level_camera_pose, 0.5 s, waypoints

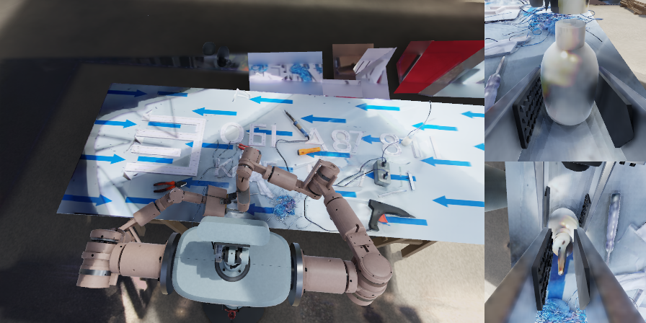R 20 1209 444, -1 100 0, -7 0 100, 16. L 18 1274 444, 93 35 -7, -7 0 -100, 39. Camera 1301, 2 88 48, 100 -2 0
R505802361499600500493500600016 L504819361593535493493500400039

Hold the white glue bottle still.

R520802360500600500545500590011 L503818361594535493493499400067
